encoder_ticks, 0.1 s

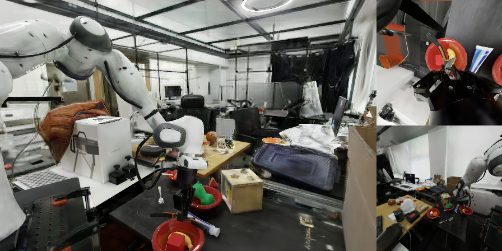R joints 41 61 -43 -116 46 137 28, 470 -97 109, -29 -17 -94, 83 45 -34, 27. Camera 163 -560 547, 58 79 -21, 80 -60 -2
2516,2745,1558,727,2567,3606,2367,27

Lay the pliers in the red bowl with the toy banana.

2517,2743,1561,727,2562,3606,2363,0
